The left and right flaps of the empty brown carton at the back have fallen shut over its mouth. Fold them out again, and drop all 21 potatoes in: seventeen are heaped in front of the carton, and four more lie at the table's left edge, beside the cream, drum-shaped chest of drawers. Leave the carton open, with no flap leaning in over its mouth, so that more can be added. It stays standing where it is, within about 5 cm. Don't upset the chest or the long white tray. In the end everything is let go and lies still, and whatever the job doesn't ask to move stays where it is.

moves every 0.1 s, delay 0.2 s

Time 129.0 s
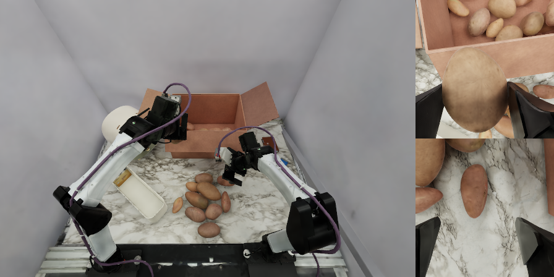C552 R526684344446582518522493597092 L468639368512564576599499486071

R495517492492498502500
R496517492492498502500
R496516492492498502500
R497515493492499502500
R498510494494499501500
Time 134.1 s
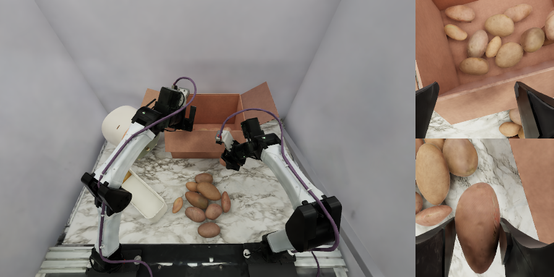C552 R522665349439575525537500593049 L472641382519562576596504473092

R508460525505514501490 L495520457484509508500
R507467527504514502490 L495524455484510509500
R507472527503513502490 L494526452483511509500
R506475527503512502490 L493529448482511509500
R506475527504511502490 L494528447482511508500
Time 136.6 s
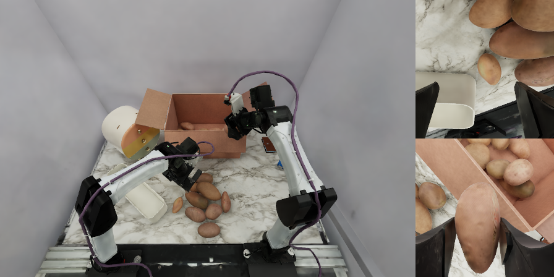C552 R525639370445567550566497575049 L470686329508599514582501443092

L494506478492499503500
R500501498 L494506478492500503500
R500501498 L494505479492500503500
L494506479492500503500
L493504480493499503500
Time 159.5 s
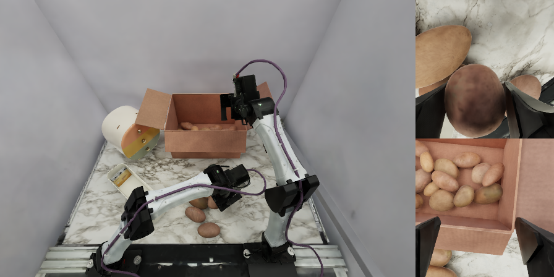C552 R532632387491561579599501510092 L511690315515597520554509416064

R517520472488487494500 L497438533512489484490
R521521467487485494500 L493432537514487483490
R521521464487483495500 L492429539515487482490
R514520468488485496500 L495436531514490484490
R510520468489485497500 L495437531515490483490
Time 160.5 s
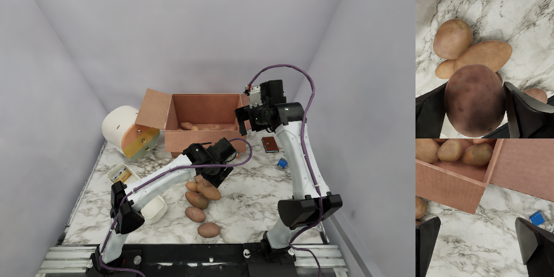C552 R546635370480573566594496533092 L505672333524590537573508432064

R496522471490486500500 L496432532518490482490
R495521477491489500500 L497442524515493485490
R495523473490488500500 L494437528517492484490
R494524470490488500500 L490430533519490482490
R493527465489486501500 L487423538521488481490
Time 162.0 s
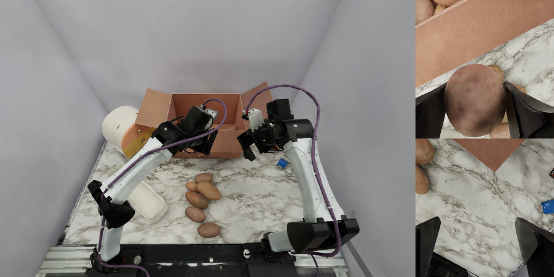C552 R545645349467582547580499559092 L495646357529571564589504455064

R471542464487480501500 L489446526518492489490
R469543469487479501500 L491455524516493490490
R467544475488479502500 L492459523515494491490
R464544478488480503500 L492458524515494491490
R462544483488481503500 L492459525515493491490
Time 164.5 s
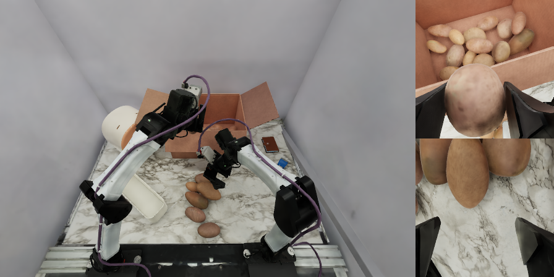C552 R510684336452587498531520593092 L487628374526549583595501470064

R495515482491495501500 L501505499
R496515482491495501500 L501504499
R496515482491496501500 L501502499
R496515482491496501500 L501502499
R497514483492496500500 L501502499
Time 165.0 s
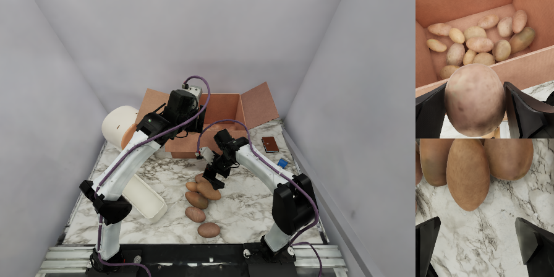C552 R509685336451587496529520594092 L487629373525550583595501470064

R499510486493497499500 L501502500
R501505491496499500500 L500502500
R502501495 L500502500
R503500496 L501502500
R502498499 L501502500
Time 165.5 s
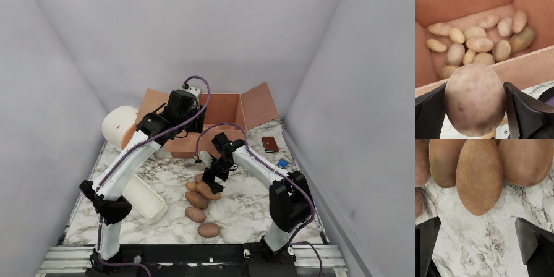C552 R507689332450586488525527593092 L487629373525550583595501470064

R502497500
R502497500
R502497501
R501498501
R501498502
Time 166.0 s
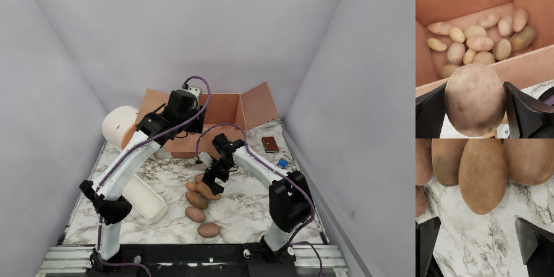C552 R508689331451586487525528593092 L487629373525551582595501470064

R501498502
R501498502
R500498501 L501502501
R500498501 L501503501
R500498501 L501503501
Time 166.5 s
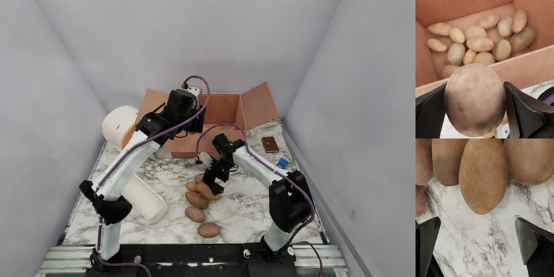C552 R508689331451586487525529593092 L487629373525550583595501470064

L501503501
L501503501
L501503501
L501503500
L501502500
hold
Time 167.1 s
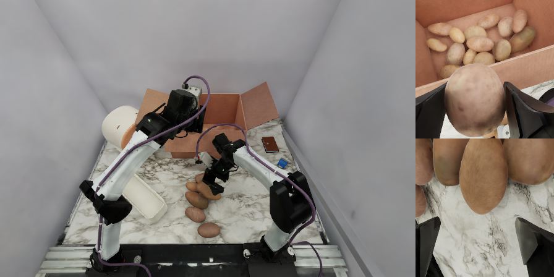C552 R508688331450586487525528593092 L487629373525550583595501470064

hold
R499505500499499497500 L497495508502501497490
R497510500498498495500 L494490515505502494490
R495520499497496491500 L490481525509503490490
R493529498496495488500 L485472532514503488490
R491536498496495489500 L478465534516500490490
R491537498497497491500 L476458533518498493490
R492532501500499495500 L481462531515495494490
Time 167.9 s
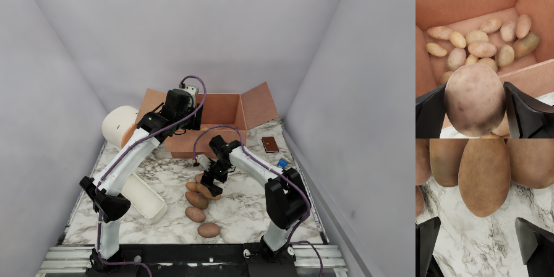C552 R506693330456588483523529593092 L484633382527549583596497471064

R492532500501500497500 L486474530510493495490
R495531497500501497500 L490489533507493496490
R495530497499501497500 L490509537504493499490
R496525498499501497500 L489530535500493502490
R496522499 L489534533501493502490
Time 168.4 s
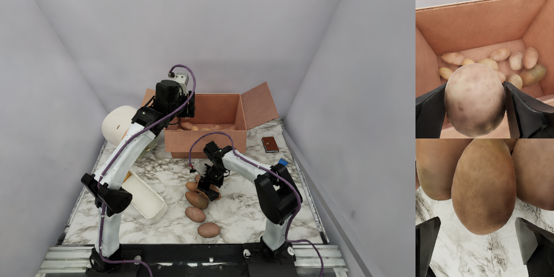C552 R504702328459590482522529593092 L478626394523537590597495477064

R498519498499500497500 L492528527503495502490
R499518498499500497500 L495524521505496501490
R500517498499500497460 L496517516506497501490
R500517498498500496460 L496511513507497501490
R501514498498500496460 L493493506507497500529
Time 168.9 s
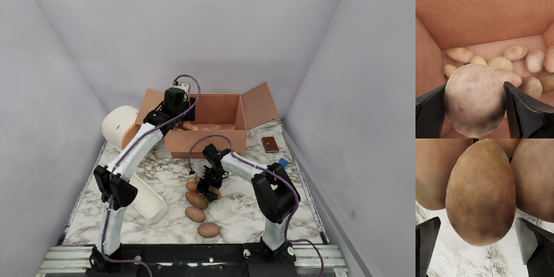C552 R503705328459589483522528593086 L476644403516543589598498483064

R501513498498500496460 L491477501507497499529
R501503499498500497460 L485463490505497499527
R500492501498501498460 L480460478501497500500
R498480503499502499490 L474458466497497499500
R495468505500503501490 L470460457494496498500
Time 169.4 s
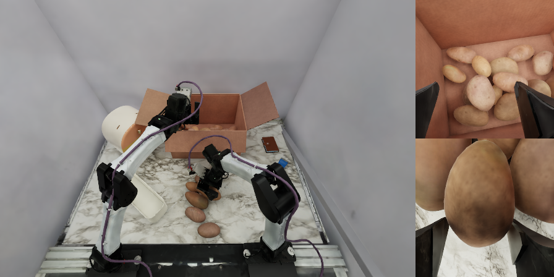C552 R503705328459589483522528593070 L476649404514542590599500484092

R494456510502504502490 L470472454490495496500
R495446512504505503490 L472489455487494495500
R498444510505505502490 L476506459484495496500
R502442511506507502490 L479518461482495495500
R506443513506508501490 L481520462482495494500
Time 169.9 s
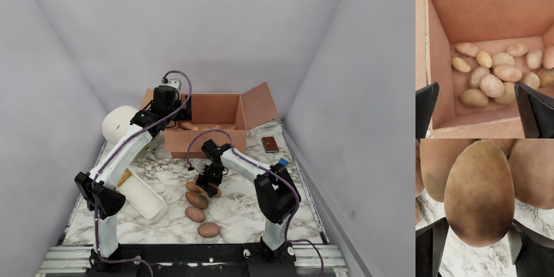C552 R503697330460590483525529593070 L468634393513542590599494488092

R509443515506509501490 L482517460483494493500
R508456513505508501490 L485509467487496494500
R509457516506508502490 L487505466488496493500
R510456518507509503490 L487506465488495492500
R510453522508510503490 L486510464487495492500
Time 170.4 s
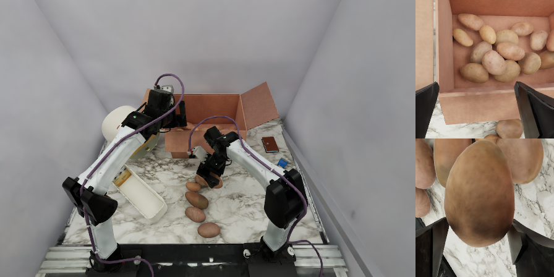C552 R504681334458590491531523592070 L464638384510554583599487496092

R511449529510511505490 L485513458484493490500
R512449530511511505490 L485515454482492489500
R510458524509509504490 L487514459483493491500
R509460525510509505490 L490517459482493492500
R508460527510509506490 L492519460482493492500
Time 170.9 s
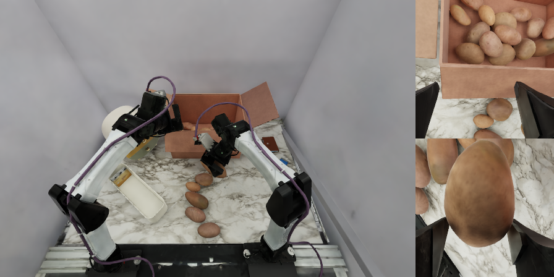C552 R509667342455589502541518590070 L461639374511562577597477505092

R508456531512510507490 L492524458480492492500
R508452537514510508490 L494527454478491493500
R506454539515509509490 L496527452476490493500
R502465532512507508490 L497524457479492495500
R501472530511506507490 L498526458478492496500
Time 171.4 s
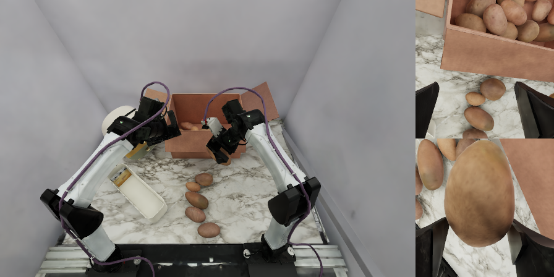C552 R514654351452586518549510586070 L459644365511573567593469518092

R500474530510506507490 L501527457477493497500
R499474530510505507490 L505530453474492497500
R499473530510505507490 L508535451472490498500
R499476526509504506490 L511542452470488499500
R498478524509503506490 L513548453468486501500
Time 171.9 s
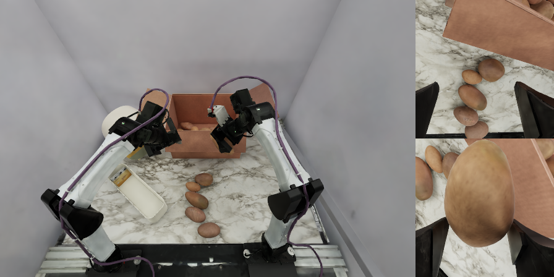C552 R517646358450582529555505583070 L460650356510584554589468533092

R498479523508503506490 L514552455468485502500
R498479523509503506490 L515552456469484502500
R498478524509503507490 L515548458473483503500
R498478524509503507490 L514548460475482504500
R498477525510503507490 L513548462476483505500
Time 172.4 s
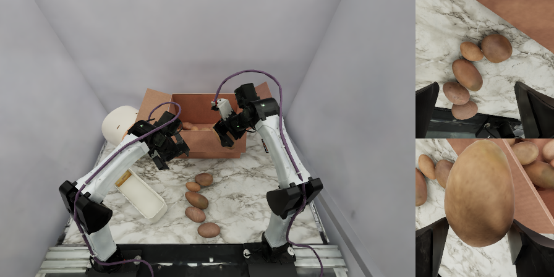C552 R519642362450580534559503581070 L468663346506595532582477553092

R498477525510504507490 L511548463477483506500
R498478525509504507490 L507543465479485506500
R498477526509504507490 L503537467482486507500
R497479524509503506490 L500530470484489506500
R495483519508502506490 L498525473486491506500
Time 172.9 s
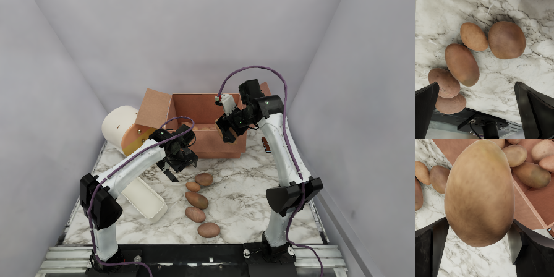C552 R522639366450577539562501578070 L476677339501599516572488569092

R494486514507501505490 L496525474487492507500
R493486514507500505490 L496525474487493507500
R494486514507500505490 L496526474488494507500
R494486514507500505490 L495526474488494507500
R494487513507500505490 L493521477489495507500
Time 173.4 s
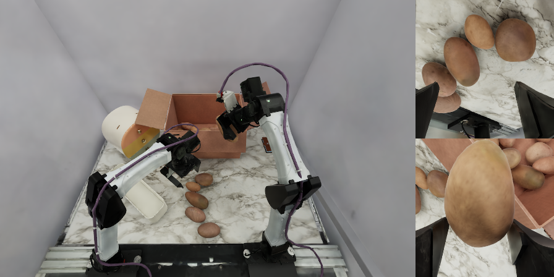C552 R522637368450576541564501577070 L479682335498599510565493576092

R494488512507500504490 L493520478489496507500
R495491510505499503490 L493519478489496506500
R497494507504499502490 L492520477489497506500
R498497504 L492520476489497507500
R500500501 L492520476490497507500
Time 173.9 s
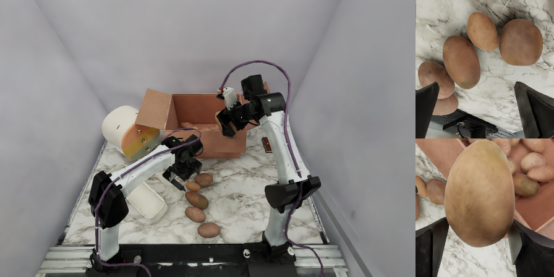C552 R521634371447572544564500577070 L480686333497600507562496579092

R501502499 L492520476490497507500
R502503498 L490519477490497507500
R502503497 L489515479490498507500
R501503497 L489513480490498507500
R501503497 L488512480490499507500
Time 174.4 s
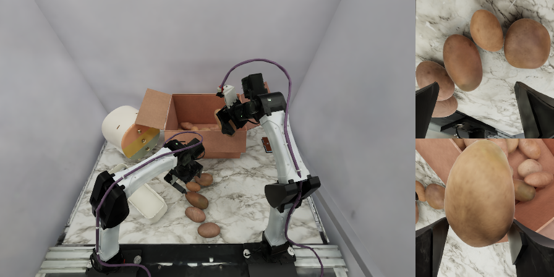C552 R520633372446571546564499577070 L481689332496600506560498580092

R501501498 L488512481491499506500
R501499498 L489511481491499506500
R501498498 L490509482492499506500
R500498498 L491506485493500505500
R500498498 L492503489495500504500
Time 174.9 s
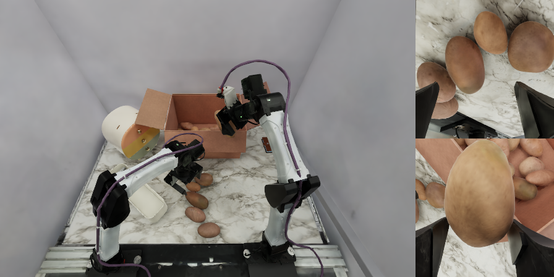C552 R521635372446572545564500577070 L480691330494600503559501581092

R500498498 L494501493497500502500
R501498498 L496500497
R500498498 L498500499
R500498498
R500498498 L500498502
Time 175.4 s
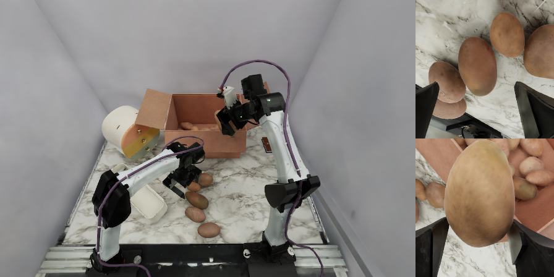C552 R521635372446572545564500577070 L479692327491600498559507580092

R501498498 L501498502
R501498499 L501497502
R501498499 L501497502
L501498502
L501498502
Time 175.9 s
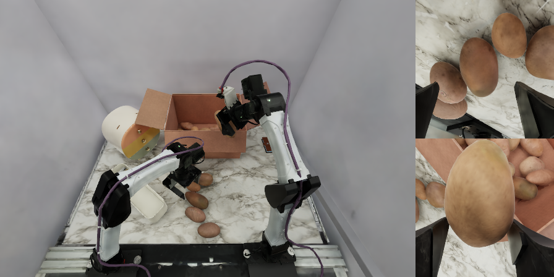C552 R521635372446572545564500577070 L478693327490599498559508580092

L501497501
L501498501
L501498501
R500493509502502502490 L503502499502503499492
R499485517505503505490 L505506497503505498492
R501474526509506509490 L508516494504508497494
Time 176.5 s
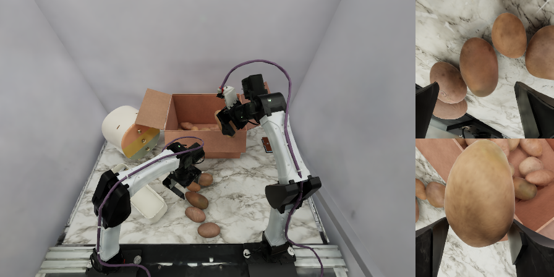C552 R521634372446571545564499577070 L478693327490599498559508580091

R502469535512508512490 L512522493505511496500
R503471539512509514490 L514525496506511496500
R502473541512509515490 L515526501506509495500
R502478546512511513490 L513524505506506496500
R503482552511512511490 L511525506505504497500
